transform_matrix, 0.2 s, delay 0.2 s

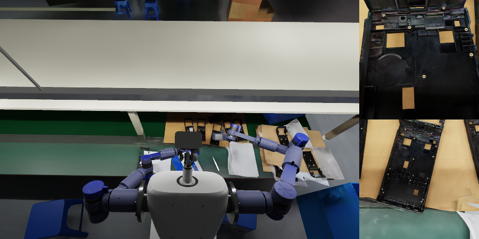R 520 -287 145, 47 0 -88, -1 -100 0, 81. L 586 -55 70, 64 5 -77, 7 -100 0, 75. Camera -94 32 1398, 52 0 -85, 1 -100 0
right matrix: 0.883 -0.007 0.469 0.520 -0.009 -1.000 0.001 -0.287 0.469 -0.005 -0.883 0.145; gripper: 0.081
left matrix: 0.765 0.071 0.640 0.586 0.054 -0.997 0.046 -0.055 0.641 0.000 -0.767 0.070; gripper: 0.075

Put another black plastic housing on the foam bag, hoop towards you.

right matrix: 0.883 -0.007 0.470 0.520 -0.008 -1.000 0.001 -0.287 0.470 -0.005 -0.883 0.145; gripper: 0.082
left matrix: 0.763 0.070 0.642 0.587 0.053 -0.998 0.046 -0.054 0.644 -0.001 -0.765 0.077; gripper: 0.034
